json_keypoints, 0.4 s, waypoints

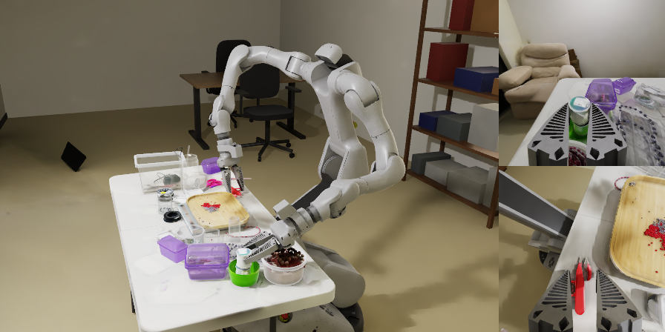R 356 -171 26, -11 32 -94, 95 31 0, 61. L 538 484 89, 91 0 -41, 0 -100 0, 49. Camera 958 1691 856, -32 -88 -34, -94 34 0
{"right": {"points": [369.4, -209.5, 139.1, 317.8, -184.0, 26.3, 394.6, -158.5, 26.0]}, "left": {"points": [428.9, 483.1, 138.6, 538.4, 449.3, 89.3, 538.2, 517.9, 89.5]}}

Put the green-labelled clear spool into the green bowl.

{"right": {"points": [370.2, -209.0, 131.4, 318.4, -183.4, 18.4, 396.7, -157.1, 18.7]}, "left": {"points": [428.9, 481.5, 131.6, 538.3, 450.4, 82.4, 538.3, 512.3, 82.2]}}
